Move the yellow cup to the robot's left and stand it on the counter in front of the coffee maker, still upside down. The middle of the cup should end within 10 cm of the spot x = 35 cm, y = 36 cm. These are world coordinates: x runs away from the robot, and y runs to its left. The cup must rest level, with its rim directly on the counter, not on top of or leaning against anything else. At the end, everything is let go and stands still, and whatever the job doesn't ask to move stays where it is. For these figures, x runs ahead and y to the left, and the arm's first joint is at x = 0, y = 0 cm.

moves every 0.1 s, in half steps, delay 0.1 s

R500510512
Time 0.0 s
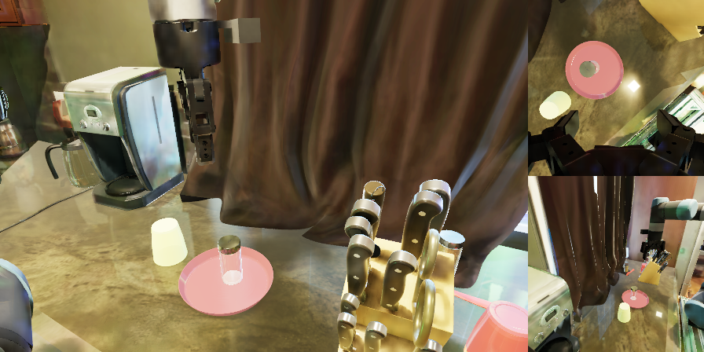C525 R475538349501600499529499404085

R497538544
R487580588
R464622627
R433654646
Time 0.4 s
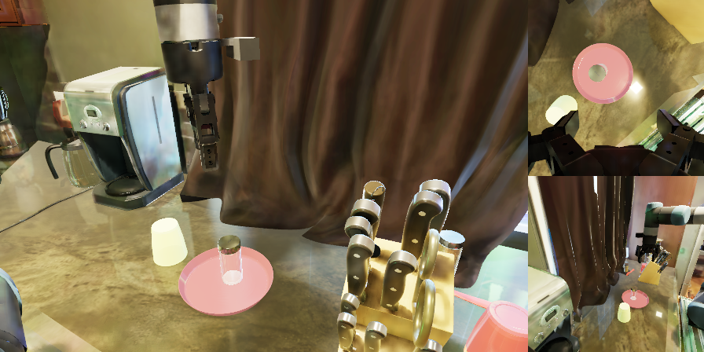C525 R474546359501600500529500404085

R399674645
R372678626500500502500
R361666595
R374636560
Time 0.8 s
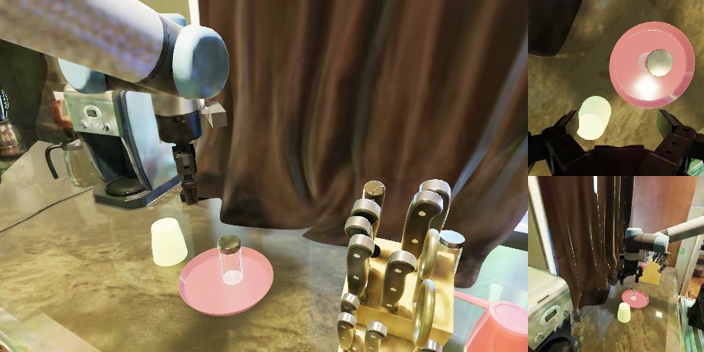C525 R460571382501600500529500404085

R411592529
R458544507
R488516496
R498506494
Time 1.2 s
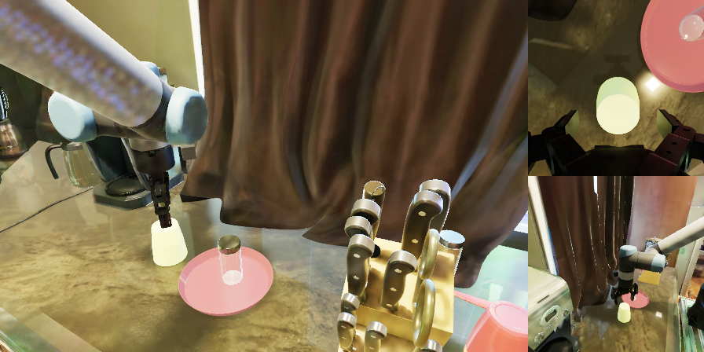C525 R443589391501600501529501404085

R498506494
R498506496
R498506496
R498504496
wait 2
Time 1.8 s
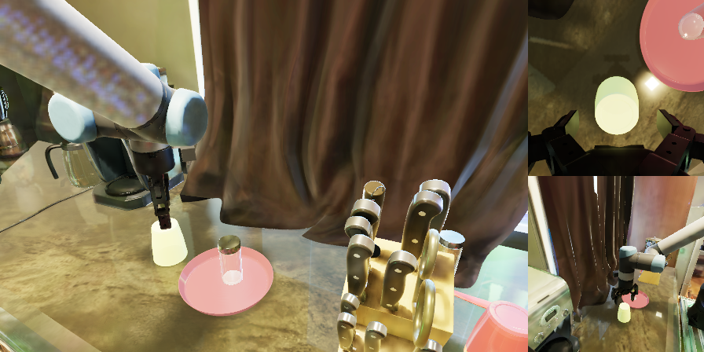C525 R442590390501600500529500404085

R500512500
R500524500
R500534500
R500534498
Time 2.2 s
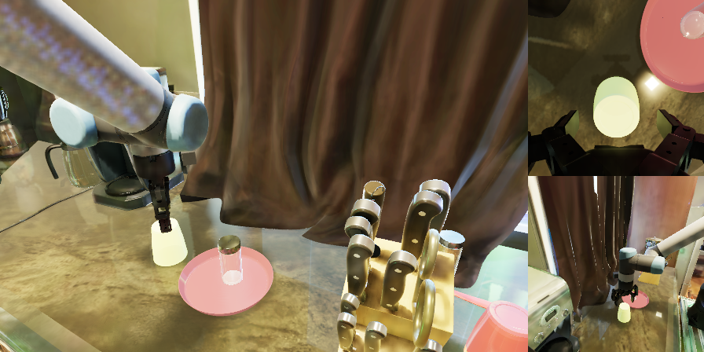C525 R442592390501600500529500404085

R500534498
R500534498
R500534500
R500526500
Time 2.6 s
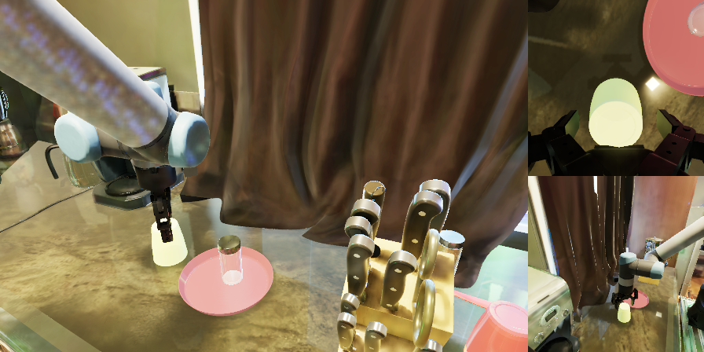C525 R442598390501600500529500404085

R500518500500500502495
R500510500500500502495
R500506500500500502460
R500504500500500500460
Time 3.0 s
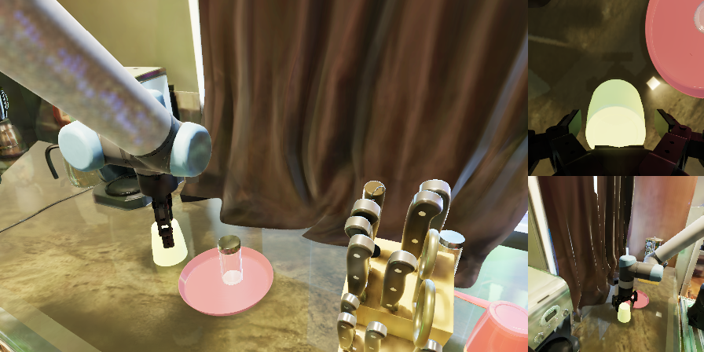C525 R442601390500600500529500404080

R500502500500500500460
R500502500500500500460
R500502500498500500460
R500502500498500500460
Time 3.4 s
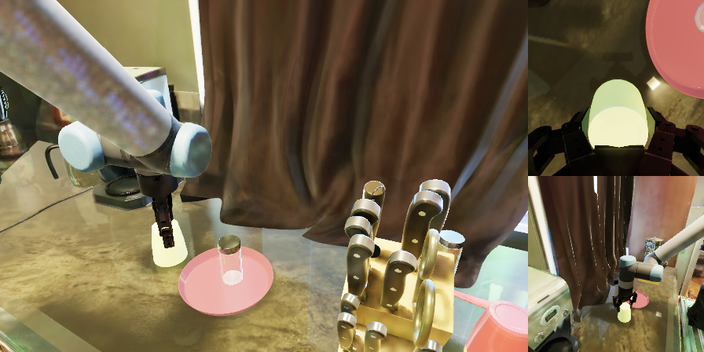C525 R442601390500600500529500404060

R500502500500500500460
hold
hold
hold
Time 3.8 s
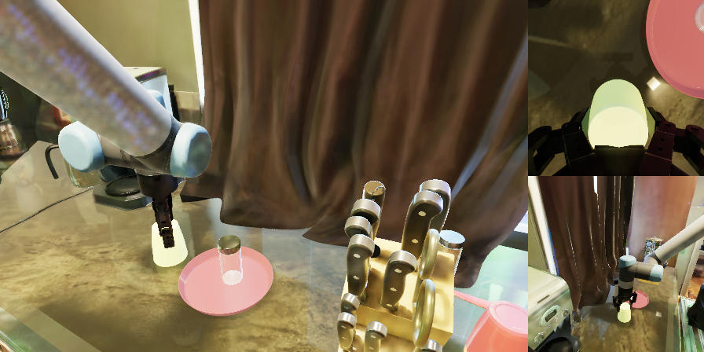C525 R442601390500600500529500404060

hold
R500476498
R500452498
R470420507
R441408518
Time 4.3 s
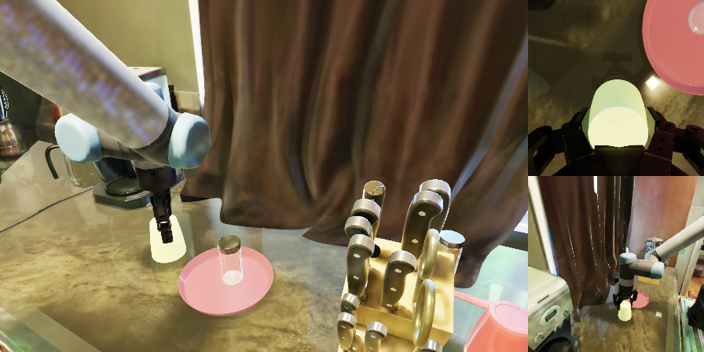C525 R442596389500600500529500404060

R447434518
R476468511
R500496502
R502496502
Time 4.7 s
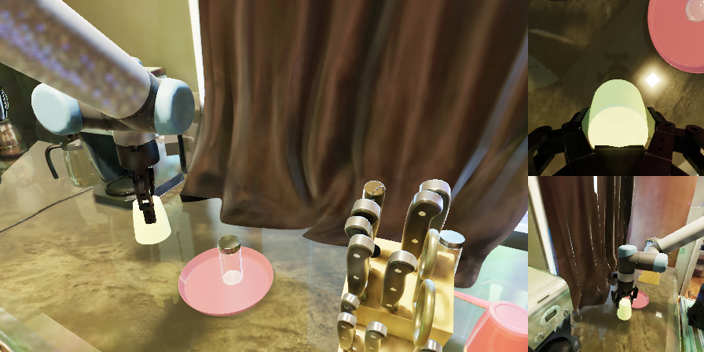C525 R434587391500600500529500404060

R502496502
R502496504
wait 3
R482506509
R435522528
R373544546
R329560549
R325564538
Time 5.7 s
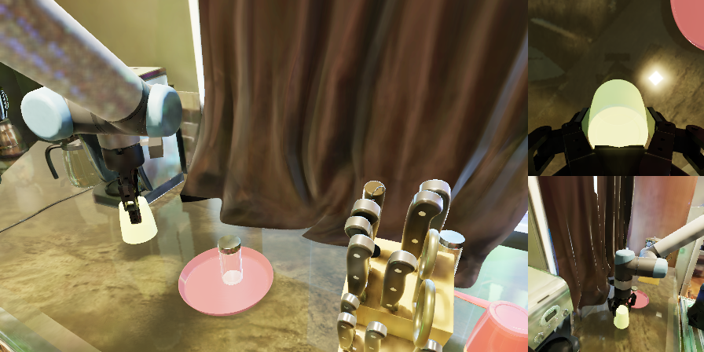C525 R421591397500600501529501404060

R369548520
R434526508
R484508501
hold
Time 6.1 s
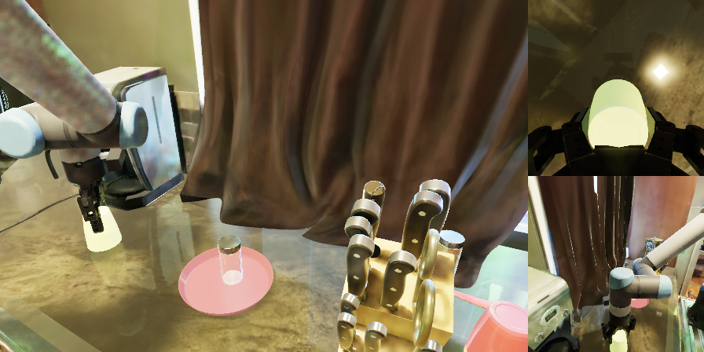C525 R400598401500600500529501404059

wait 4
R500512500
R500520500
R500518500498500500516
R500510498498500500516
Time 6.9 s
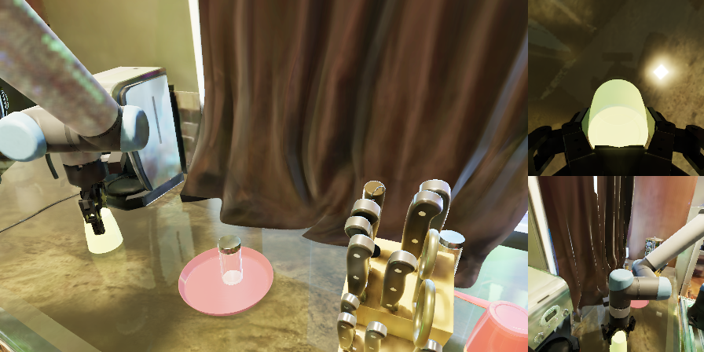C525 R400600401500600500529501404059

R500504498498500500516
R500502498500500500510
hold
hold
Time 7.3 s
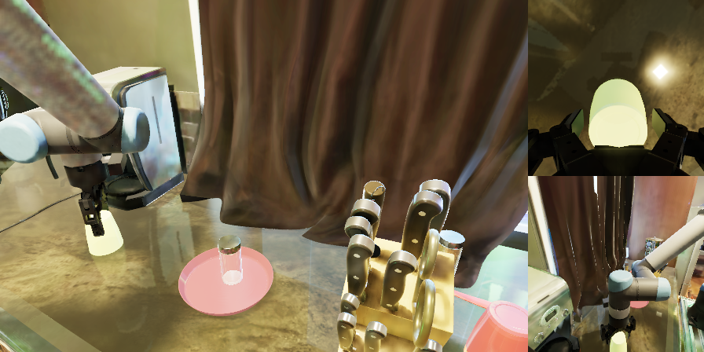C525 R400601401500600500529500404075

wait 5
R500466500500500500510
R500430500500500500510
R500392502500500500509
R500378502
R500416502
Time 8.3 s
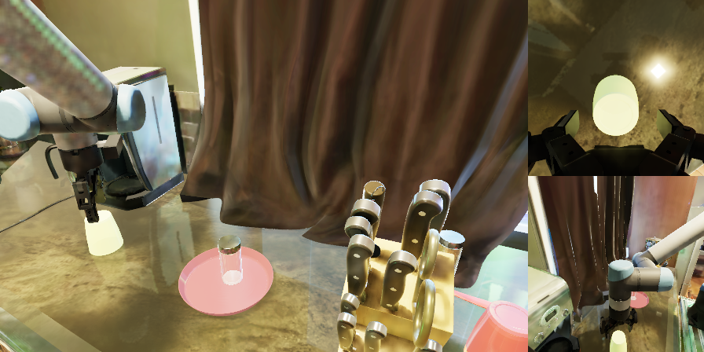C525 R400589400500600499529499404085

R500458502
R500496502
R500496504
R500496504
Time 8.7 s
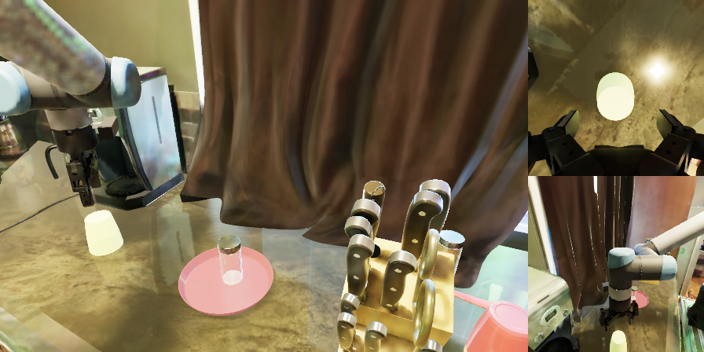C525 R400581400500600499529499404085

R500496504
hold
hold
hold
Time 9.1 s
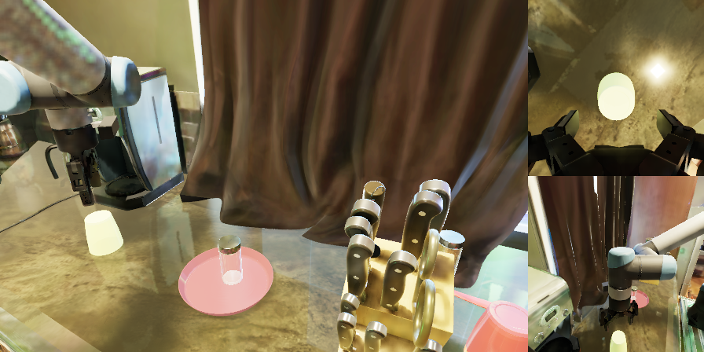C525 R400581401500600499529500404085

hold
hold
hold
hold
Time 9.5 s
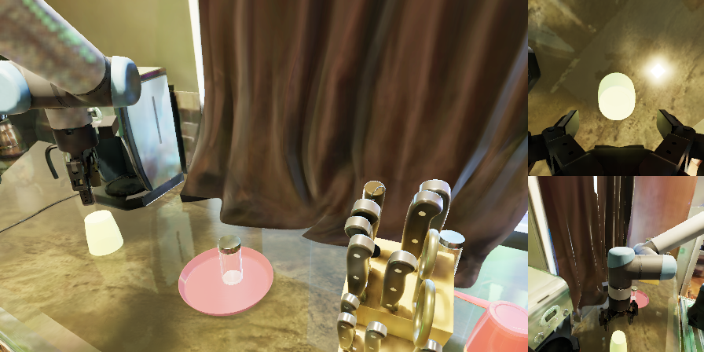C525 R400581401500600500529500404085

hold
hold
hold
hold
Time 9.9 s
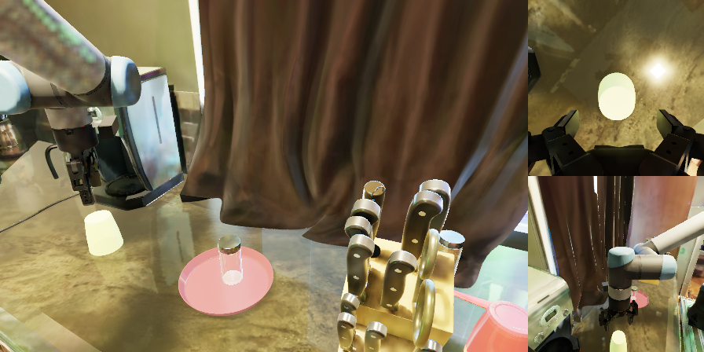C525 R400581401500600500529500404085

done
